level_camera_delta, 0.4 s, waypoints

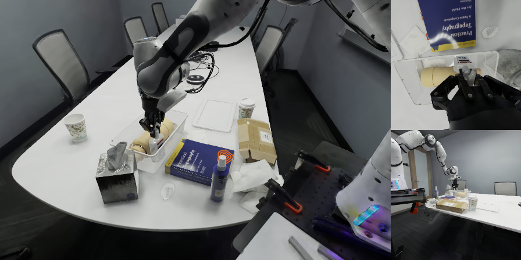R -140 503 682, 1 100 0, -46 0 -89, 27. Camera 641, 2 58 81, 100 -3 0

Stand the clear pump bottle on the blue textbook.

R513364493500489501473
